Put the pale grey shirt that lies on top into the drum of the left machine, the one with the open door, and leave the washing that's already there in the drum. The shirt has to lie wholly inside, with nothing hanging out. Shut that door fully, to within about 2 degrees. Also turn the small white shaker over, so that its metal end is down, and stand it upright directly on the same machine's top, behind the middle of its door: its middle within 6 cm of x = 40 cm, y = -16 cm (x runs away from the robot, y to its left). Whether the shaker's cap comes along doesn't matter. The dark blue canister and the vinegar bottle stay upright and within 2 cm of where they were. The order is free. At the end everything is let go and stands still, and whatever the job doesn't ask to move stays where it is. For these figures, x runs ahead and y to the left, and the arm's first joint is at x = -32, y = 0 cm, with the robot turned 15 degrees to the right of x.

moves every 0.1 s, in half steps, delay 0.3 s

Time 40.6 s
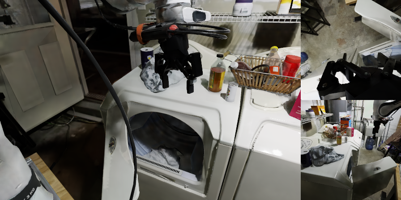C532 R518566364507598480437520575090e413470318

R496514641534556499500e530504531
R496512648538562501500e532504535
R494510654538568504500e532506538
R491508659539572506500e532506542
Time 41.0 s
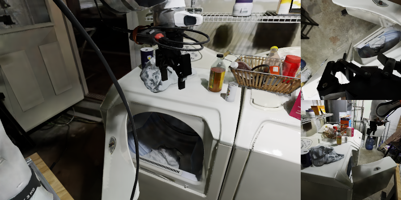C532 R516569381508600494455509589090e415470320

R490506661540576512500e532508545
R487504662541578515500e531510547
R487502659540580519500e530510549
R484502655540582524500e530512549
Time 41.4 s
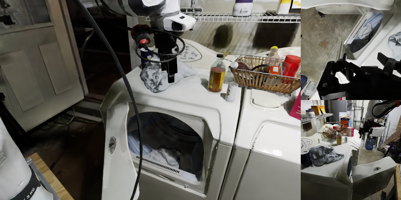C532 R513571406507599514491487599090e419471325

R482502651539584528500e528514549
R483502647540586531500e526514551
R482502641537586534500e524516551
R483502632536586536500e520516554
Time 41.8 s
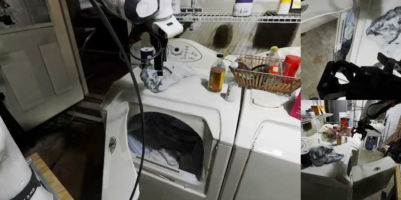C532 R509572428507595531532468590090e422472331

R481502624534584539500e517516554
R484504612533582541500e514518552
R488504602531580540500e512518551
R489506593529578540500e510518550
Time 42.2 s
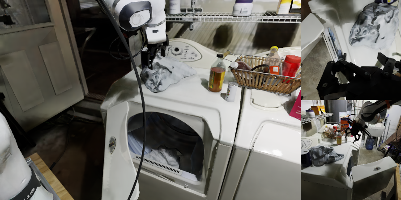C532 R505573448508589545570463561090e425474338

R490508584527574539500e510518547
R491508576525568538500e506518545
R491508568524564537500e506518542
R491508561522558536500e504516538
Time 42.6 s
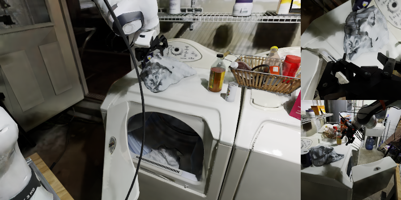C532 R502574459510584554591470529090e426475343

R492508552520552532500e503516535
R495508544517546528500e504514531
R496506538513538523500e501512527
R498504532511530519500e502510523
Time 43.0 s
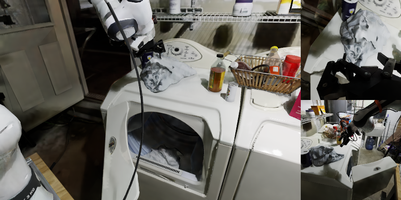C532 R499575468513580559599486497090e426477348

R501500524508522513500e501508517
R504496519506516509500e501506513
R505494515506510506500
R506494513505508503500
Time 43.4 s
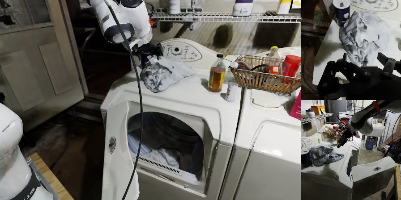C532 R497577472515578561598497480090e426479351

R507494512505506503500
R505496511503506502500
R504496512
R502498508
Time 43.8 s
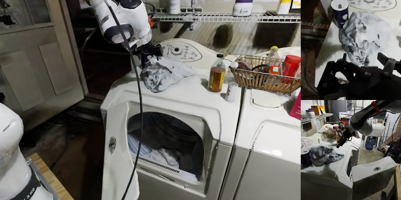C532 R497577472516577561597499476090e426479352

R501500506
hold
hold
hold
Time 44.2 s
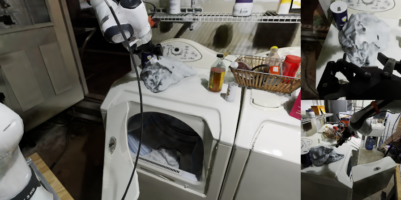C532 R498577474516577562597500475090e426479353

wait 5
R502522518
R506544538
R506544538
R512560551
R516564556
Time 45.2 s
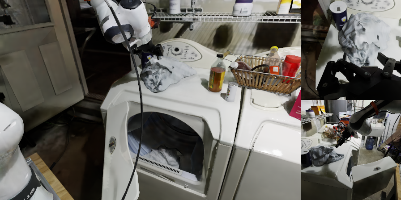C532 R498578475516577562596501474090e427481355

R518566560
R519556551
R518548545
R518540538
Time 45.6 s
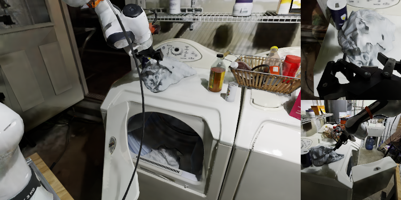C532 R498585480516577561596501473090e429484360

R517532533
R516526527
R513520520
R511516517
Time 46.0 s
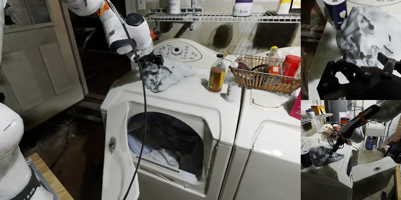C532 R500594486517578561596501473090e431490368

R508516513
R507518512
R508518510
R508518510
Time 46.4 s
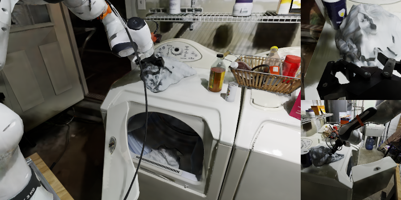C532 R500596489517577561596501473090e433493370

R507512507
R506506506
R505504503
R505502503
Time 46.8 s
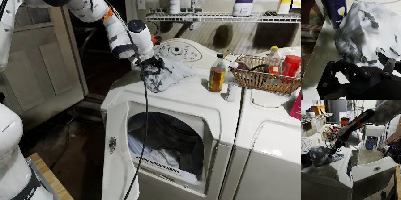C532 R501599489517577561596501473090e434494371

R505500503
R505500503
R505500503
R503502502
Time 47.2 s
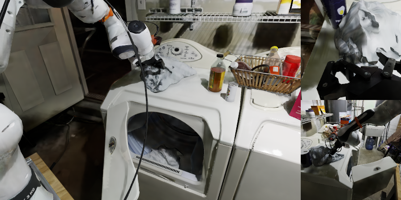C532 R501599490517577561596501473090e434495372

hold
hold
hold
hold
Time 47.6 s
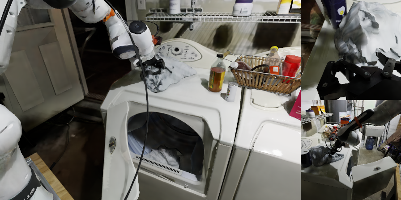C532 R501599490516577562597500474090e435495371

hold
hold
R500500500500500500460
R500500500500500500460
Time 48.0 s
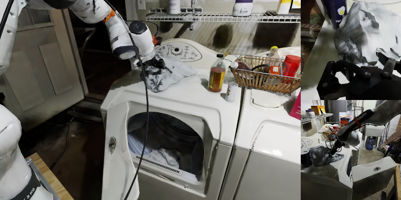C532 R501599490516577562597500475090e435495371

R499500502500500500460
R496506499499500502460
R496506499499500502460
R496506499499500502460
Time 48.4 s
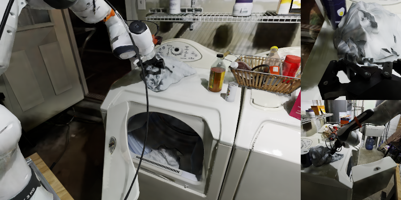C532 R502599490517576562597499474082e435495371

R496506499
R496506499
R496506499
R496506499
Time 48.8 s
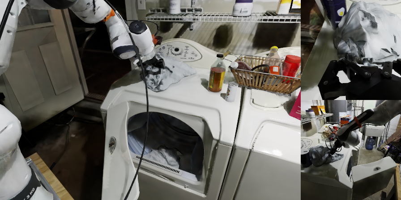C532 R502599490517576562597499474082e435495371

R496506499
R497506498
R497506498
R497506498
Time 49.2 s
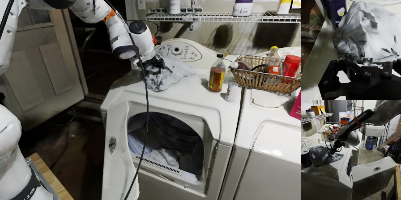C532 R502599490517576562597499474082e435495371

R497506498
R497506498
R497504498
R497504498
R504480491
R510454481
R514420475
R518384469
R519350467
R516330465
R508362467
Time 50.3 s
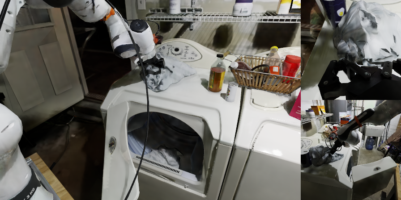C532 R503596490516578561597501474081e433493370

R503356463504498498490
R502348461504496498490
R504328457505496496490
R504356462505498496490
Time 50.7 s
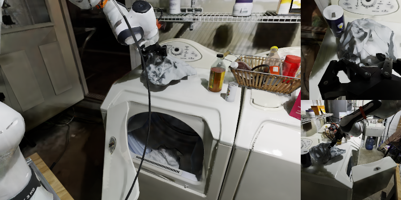C532 R505580488515577562597501475081e431488365

R502346461507498497490
R501364462505498496490
R501370465505496496490
R503398471503498495490
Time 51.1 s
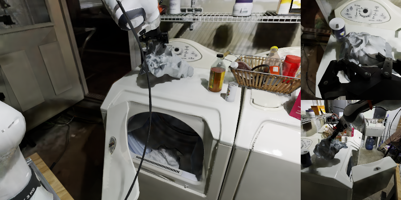C532 R506561485514576564597501477081e428482357

R503424478
R504446483
R504458486
R506460487
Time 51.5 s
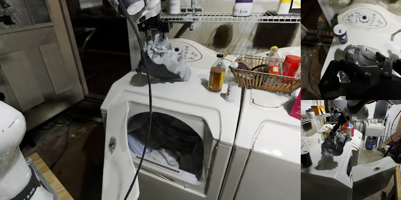C532 R506550483513575565598502478081e426479352

R507460486
R506462487
R502468489
R500482493
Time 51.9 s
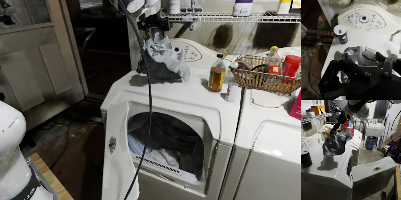C532 R506549482514575564598501478081e426478351

R497496493
R498506496
R498508499
R499506502
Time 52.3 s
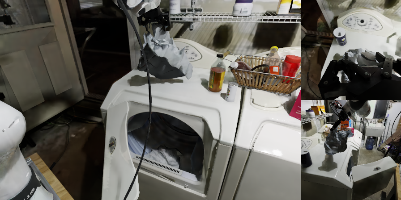C532 R507544481515574565597500478081e425478349

hold
R502500504
R502498504
R502498504
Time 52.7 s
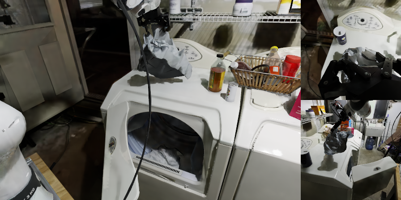C532 R506545481515575565597500478081e425477348

R502498504
R502498504
R502498504
R502498504
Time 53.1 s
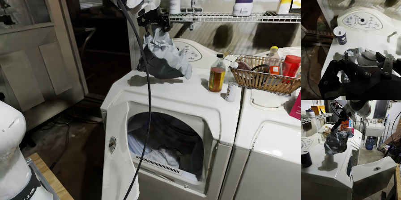C532 R506545481515575565597500478081e425477348

R502498504
R502498504
R502498504
R502500504
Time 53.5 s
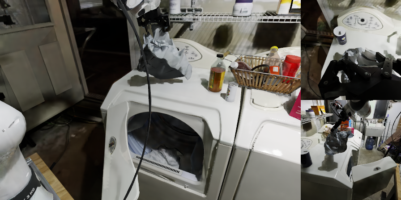C532 R506545481515575565597500478081e425477348

hold
hold
hold
hold
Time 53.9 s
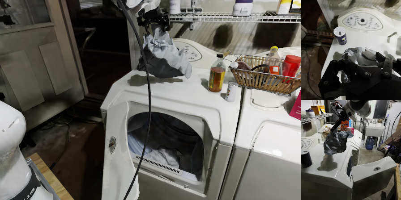C532 R506544481515574565598500478081e425477349

hold
hold
hold
hold
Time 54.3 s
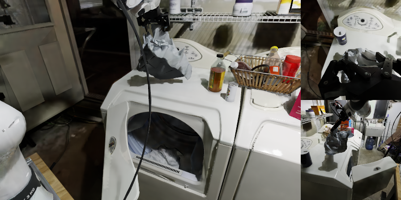C532 R506545481515575565598500478081e425477349

hold
hold
hold
hold
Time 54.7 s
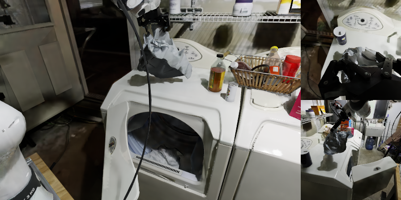C532 R506545481515575565598500478081e425478349

hold
hold
hold
hold
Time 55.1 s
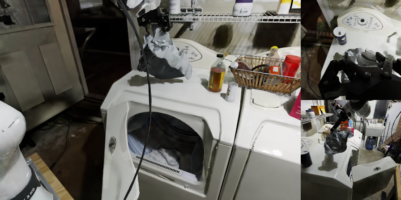C532 R506545481515575565597500478081e425478349

hold
hold
hold
hold
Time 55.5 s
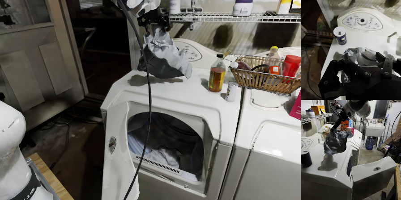C532 R506545481515575565597500478081e425478349

hold
hold
hold
hold
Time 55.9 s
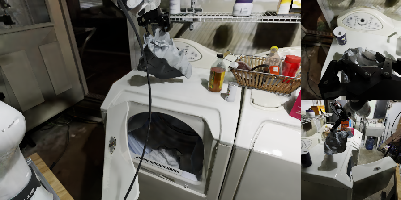C532 R506545481515575565597500478081e425478349

hold
hold
hold
hold
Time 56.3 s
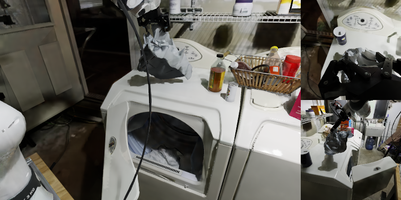C532 R506545481515575565597500478081e425478349

hold
hold
hold
hold
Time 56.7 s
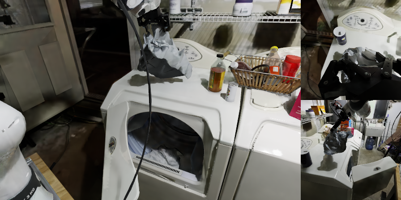C532 R506545481515575565597500478081e425478349

hold
hold
hold
hold
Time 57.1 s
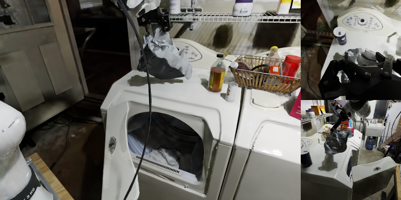C532 R506545481515575565597500478081e425478349

hold
hold
R491500470500496500490
R484498441500494500490
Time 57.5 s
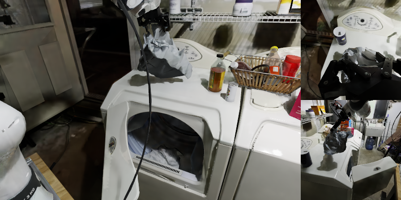C532 R506545481515574565597500478081e425477348

R474498419500492500490
R466494399500488500490
R458492389500486500490
R453494383500486500490
R455496401500486500490
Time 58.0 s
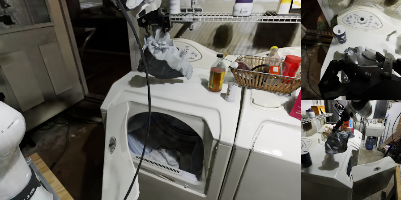C532 R506545476514575565598500479081e425476345

R453498400501486503490
R453500397501486503490
R453502390499484502490
R457502405499486502490
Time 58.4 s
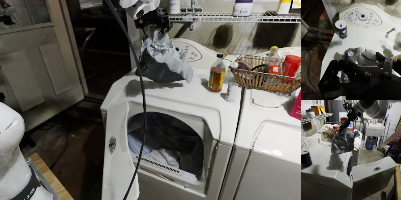C532 R503544462512574566598499483081e420472333

R454500403499484504490
R453500400499484504490
R452500392499482504490
R456500407501486503490
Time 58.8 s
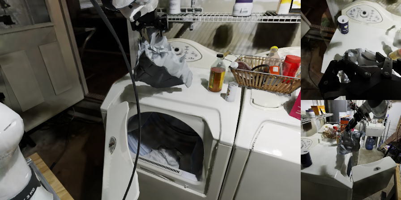C532 R500544452511574566599498486081e417470324

R458500403499484502490
R459502399499484502490
R463504389499482502490
R467506404499484502490
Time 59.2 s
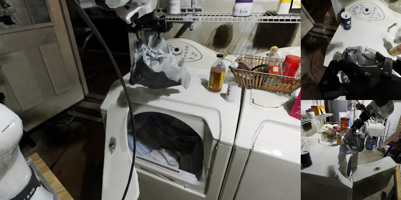C532 R497543439507574567600499490081e413470313

R472506400499484502490
R478510399497484501490
R480512391497484501490
R483510410499486502490
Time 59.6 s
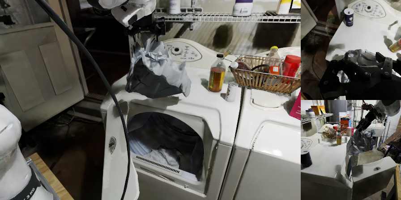C532 R495543426504573568600500495081e409471303

R488512409499484502490
R495516406499484502490
R504520400499484502490
R501516415499486502490
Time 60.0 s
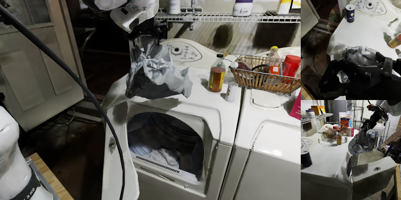C532 R496544415502573568600499498081e405473297

R506518418499486502490
R511520418499484502490
R519524412499484502490
R515520426501486503490
